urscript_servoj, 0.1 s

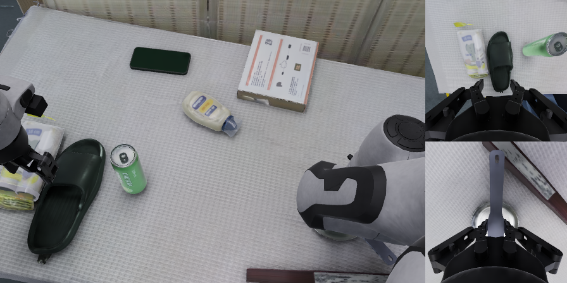R joints -5 14 4 -145 -3 160 87, 459 -253 44, 1 0 -100, -77 64 -1, 36. L joints 16 -24 1 -164 1 140 -27, 330 347 168, 0 0 -100, -3 -100 0, 65. Camera 106 -64 867, 47 13 -87, 26 -97 0
servoj([-0.0903, 0.2466, 0.0742, -2.5362, -0.0581, 2.7911, 1.5154]) # right
rq_move(146) # right
servoj([0.2816, -0.4151, 0.0121, -2.8622, 0.0092, 2.4444, -0.4759]) # left
rq_move(60) # left

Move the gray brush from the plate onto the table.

servoj([-0.0336, 0.1337, 0.1206, -2.6025, -0.0455, 2.7350, 1.5669]) # right
rq_move(255) # right
servoj([0.2778, -0.4149, 0.0125, -2.8594, 0.0088, 2.4418, -0.4782]) # left
rq_move(59) # left
